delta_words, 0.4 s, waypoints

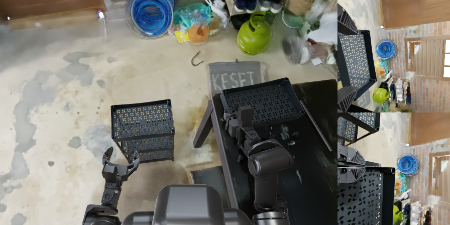R 245 1053 461, -21 54 81, 97 4 23, 3. L -198 1073 310, 13 27 95, 99 -1 -14, 94. Camera 1885, -1 92 40, 100 1 0

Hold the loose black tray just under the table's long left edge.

R right 1 up 2 near 3 ccw 1 close 3 L right 6 down 1 away 1 tipnear 1 cw 1 tipright 2
